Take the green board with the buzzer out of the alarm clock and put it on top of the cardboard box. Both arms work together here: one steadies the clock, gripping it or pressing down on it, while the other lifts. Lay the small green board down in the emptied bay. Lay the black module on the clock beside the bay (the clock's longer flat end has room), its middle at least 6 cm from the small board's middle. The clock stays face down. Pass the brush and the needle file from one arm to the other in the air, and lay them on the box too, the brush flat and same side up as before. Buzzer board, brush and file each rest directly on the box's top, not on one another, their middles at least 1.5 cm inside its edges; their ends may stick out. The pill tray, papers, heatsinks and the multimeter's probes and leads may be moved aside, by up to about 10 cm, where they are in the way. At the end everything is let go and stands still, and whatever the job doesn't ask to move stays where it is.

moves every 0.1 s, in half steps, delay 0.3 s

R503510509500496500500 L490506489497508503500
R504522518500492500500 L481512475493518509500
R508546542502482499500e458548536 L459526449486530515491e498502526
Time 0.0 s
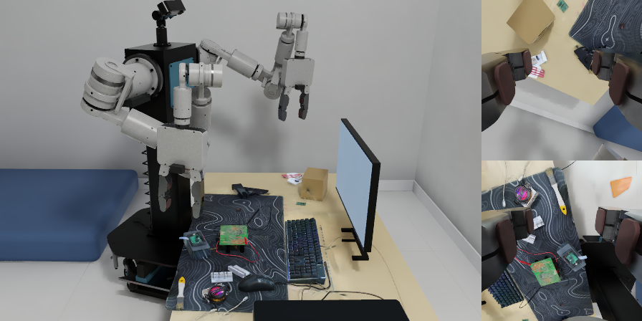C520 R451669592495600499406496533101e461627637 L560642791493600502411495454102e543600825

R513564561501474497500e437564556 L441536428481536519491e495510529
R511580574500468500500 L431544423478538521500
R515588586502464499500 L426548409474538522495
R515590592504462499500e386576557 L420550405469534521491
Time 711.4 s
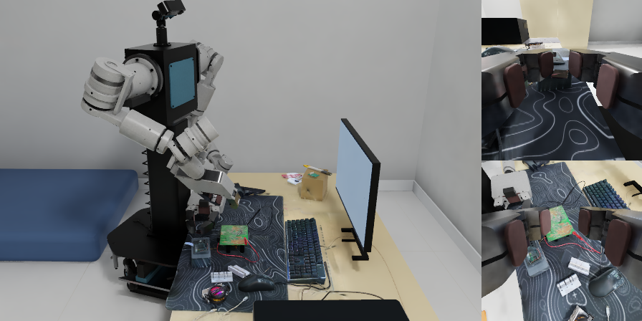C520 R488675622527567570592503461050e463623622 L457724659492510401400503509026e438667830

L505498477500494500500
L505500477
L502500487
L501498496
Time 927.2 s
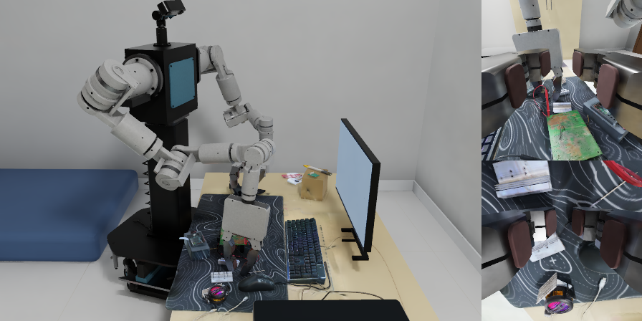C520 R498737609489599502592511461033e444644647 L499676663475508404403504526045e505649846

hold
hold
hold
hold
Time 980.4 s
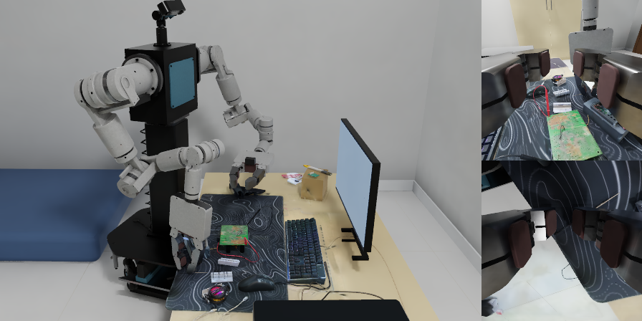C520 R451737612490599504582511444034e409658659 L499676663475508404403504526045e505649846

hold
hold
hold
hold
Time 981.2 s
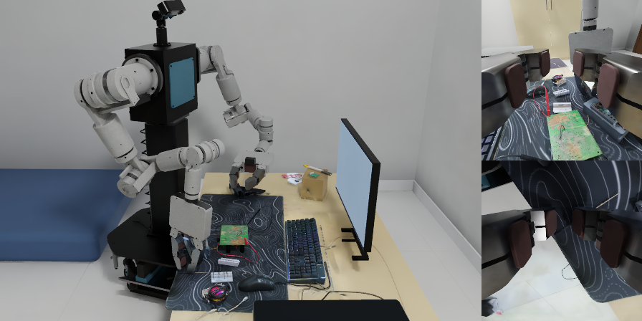C520 R451737612490599504582511444034e409658659 L499676663475508404403504526046e505649846

hold
hold
hold
hold
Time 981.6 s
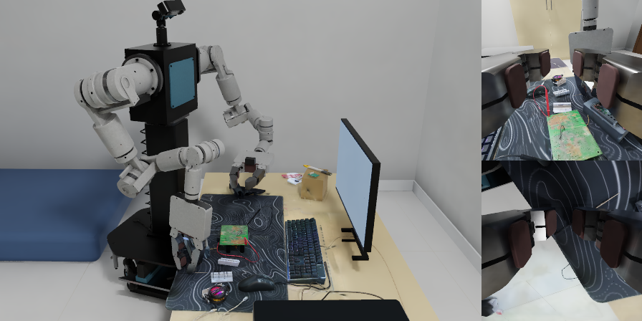C520 R451737612490599504582511444034e409658659 L499676663475508404403504526045e505649846

hold
hold
hold
hold
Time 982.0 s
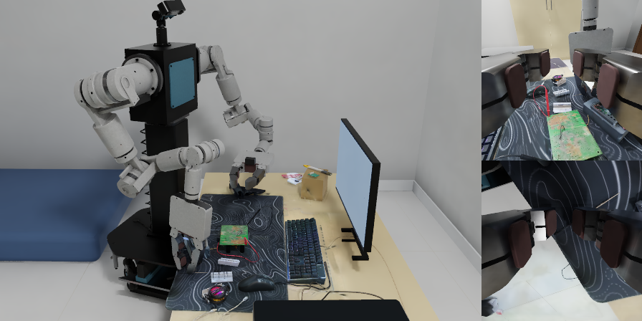C520 R451737612490599504582511444034e409658659 L499676663475508404403504526046e505649846

hold
R497500499500502500500
R493500498
R491500499
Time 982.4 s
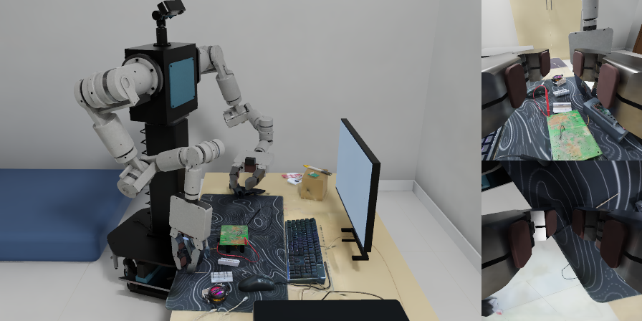C520 R451737612490599504582511444034e409658659 L499676663475508404403504526045e505649846

R492500501
R492500501
R491500499
R491500499
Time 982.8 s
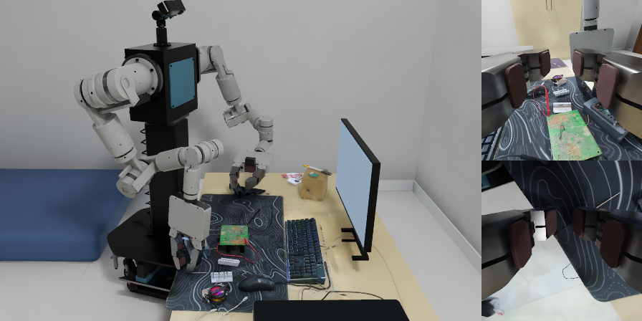C520 R450737612490599504581511443034e408658659 L499676663475508404403504526046e505649846

R491500499
R491500499
R491500499500502500500
R491502499
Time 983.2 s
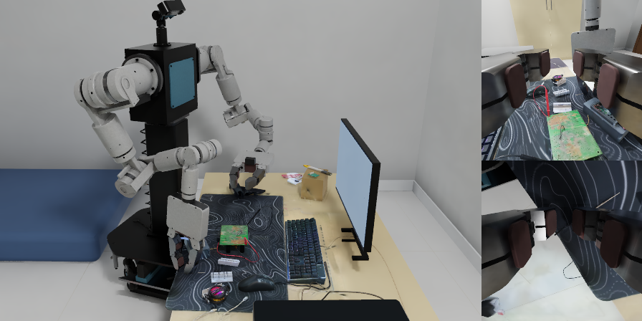C520 R448737612490599504581510443034e407658659 L499676663475508404403504526045e505649846

R489500500
R490500501
R492500501
R491500499
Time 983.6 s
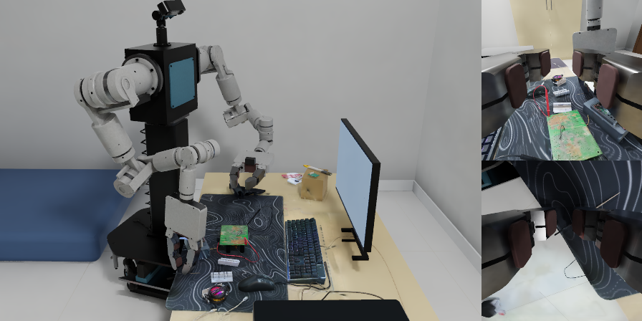C520 R447737611490599504581510442034e406659659 L499676663475508404403504526045e505649846

R491500499
R494500500
hold
hold
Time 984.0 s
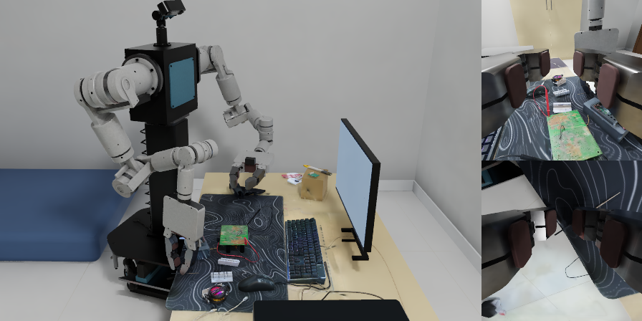C520 R445737611490599504581510442034e404659660 L499676663475508404403504526046e505649846

hold
hold
hold
hold
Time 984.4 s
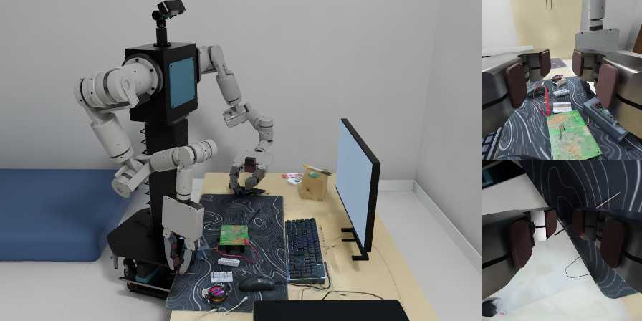C520 R444737611490599504581510442034e404659660 L499676663475508404403504526045e505649846

hold
hold
hold
hold
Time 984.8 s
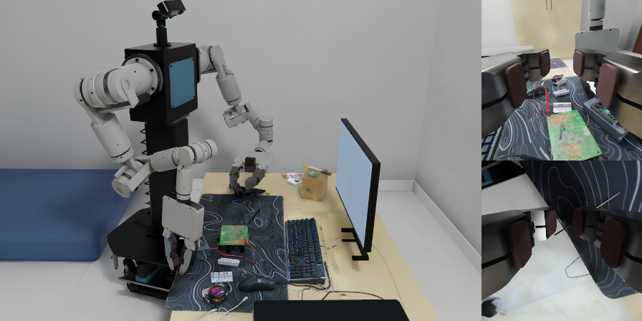C520 R444737611490599504581510442034e404659660 L499676663475508404403504526046e505649846

hold
hold
hold
hold
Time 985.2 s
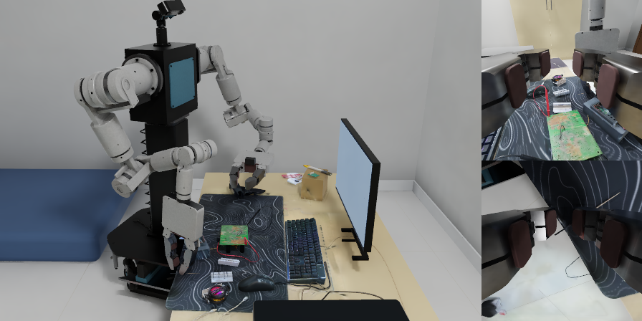C520 R444737611490599504581510442034e404659660 L499676663475508404403504526045e505649846

hold
hold
hold
hold
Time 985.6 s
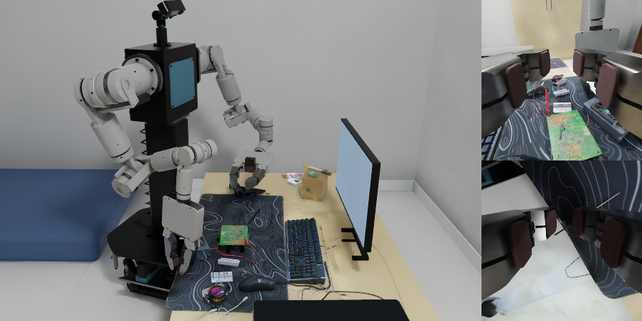C520 R444737611490599504581510442034e404659660 L499676663475508404403504526046e505649846

hold
hold
hold
hold
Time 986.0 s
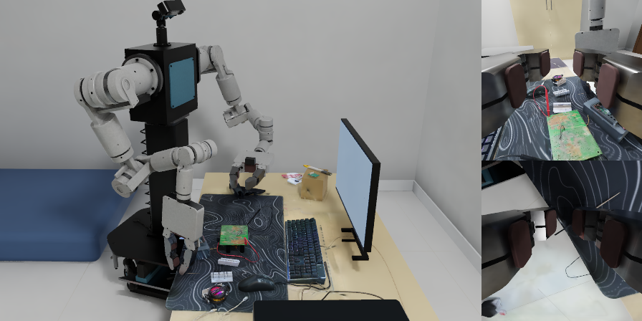C520 R444737611490599504581510442034e404659660 L499676663475508404403504526045e505649846

hold
hold
hold
hold
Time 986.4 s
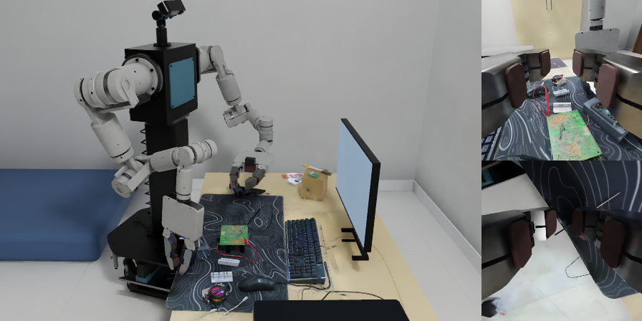C520 R444737611490599504581510442034e404659660 L499676663475508404403504526045e505649846

hold
hold
hold
hold
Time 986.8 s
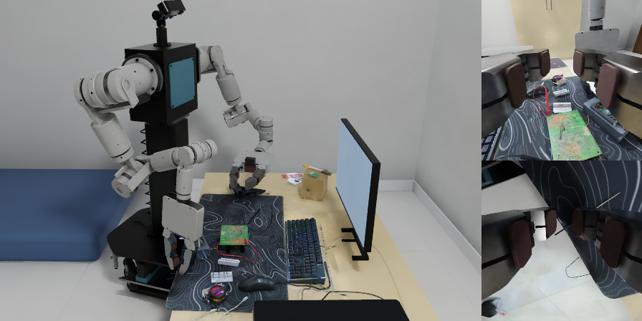C520 R444737611490599504581510442034e404659660 L499676663475508404403504526045e505649846

hold
hold
hold
hold
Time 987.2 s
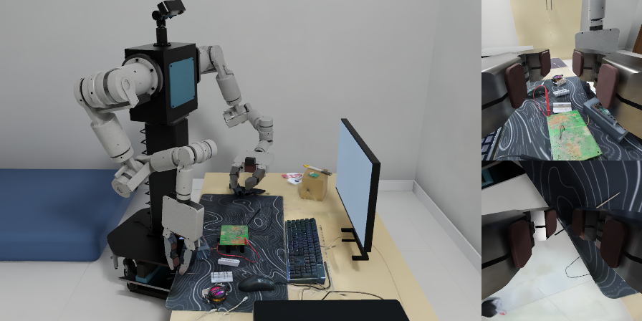C520 R444737611490599504581510442034e404659660 L499676663475508404403504526045e505649846

hold
hold
hold
hold
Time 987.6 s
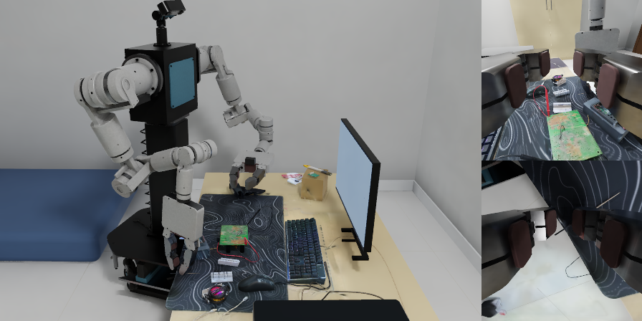C520 R444737611490599504581510442034e404659660 L499676663475508404403504526046e505649846

hold
hold
hold
hold
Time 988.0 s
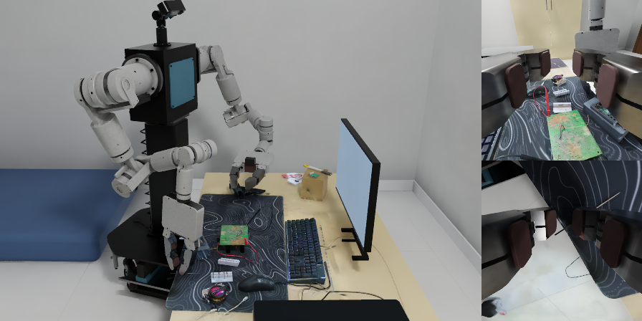C520 R444737611490599504581510442034e404659660 L499676663475508404403504526045e505649846

hold
hold
hold
hold
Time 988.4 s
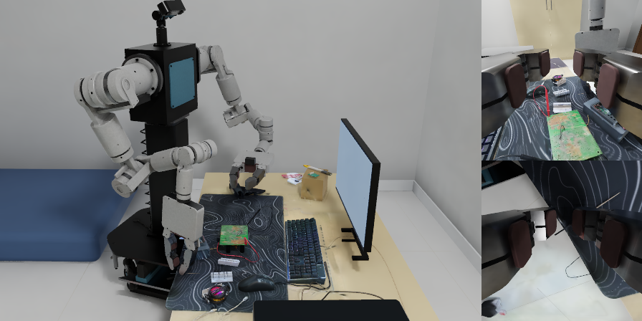C520 R444737611490599504581510442034e404659660 L499676663475508404403504526046e505649846

hold
hold
hold
hold
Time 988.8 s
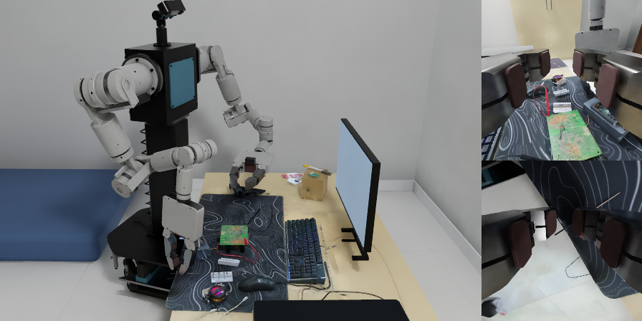C520 R444737611490599504581510442034e404659660 L499676663475508404403504526045e505649846

hold
hold
R497500499
R494500500
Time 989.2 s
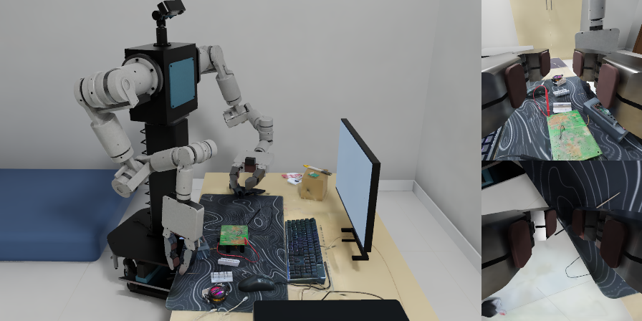C520 R444737611490599504581510442034e404659660 L499676663475508404403504526046e505649846

R492500501
R491500499
R491500499
R491500499
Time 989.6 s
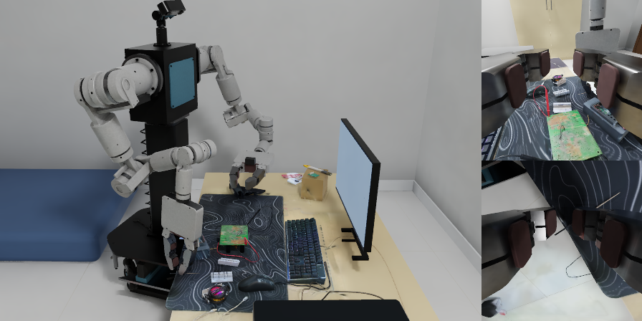C520 R443737611490599504581510442034e403659660 L499676663475508404403504526045e505649846

R496500499
hold
R500498500
R500496500
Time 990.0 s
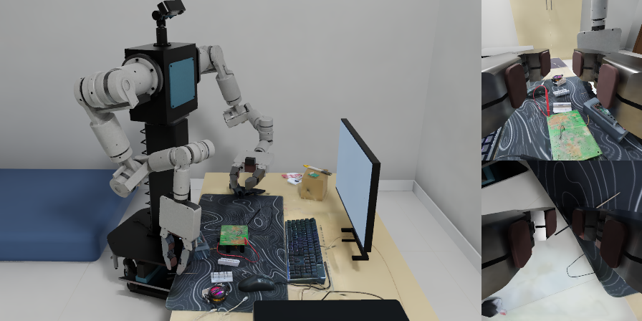C520 R442737611490599504581510442034e402659660 L499676663475508404403504526045e505649846

R502492499
R500488500e509494507
R502480499e513494506
R503476501
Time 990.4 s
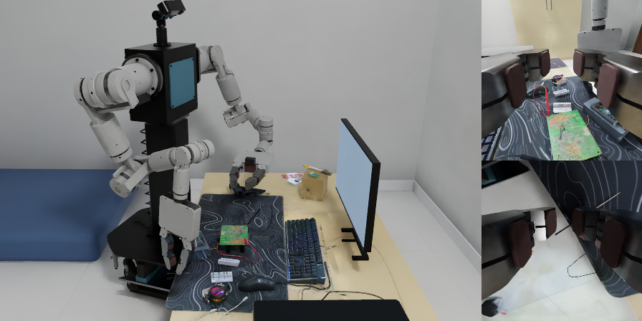C520 R441737612490599505581511442034e403659660 L499676663475508404403504526045e505649846

R502470499
R502466499
R504480499
R504496499
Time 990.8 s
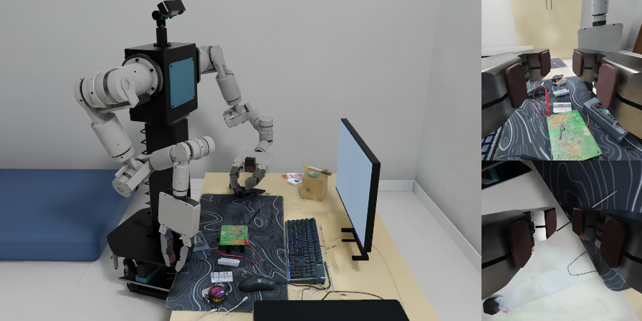C520 R441733611490599505581511442034e405658660 L499676663475508404403504526045e505649846

hold
hold
hold
hold
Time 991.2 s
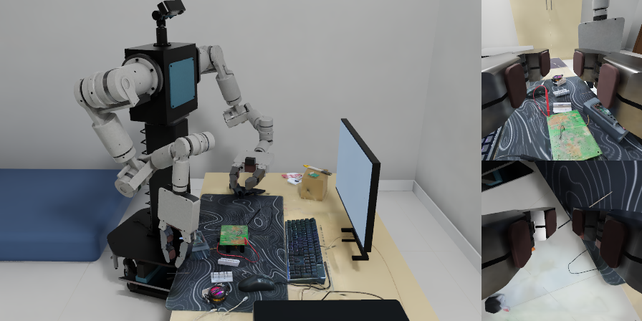C520 R441730611490599505581511442034e407658660 L499676663475508404403504526046e505649846

hold
hold
hold
hold
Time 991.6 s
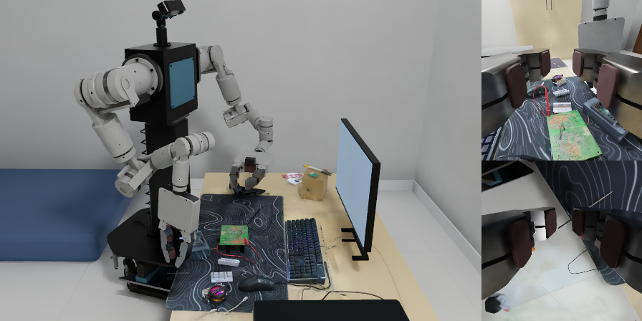C520 R441730611490599505581511442034e407658660 L499676663475508404403504526045e505649846

hold
hold
hold
hold
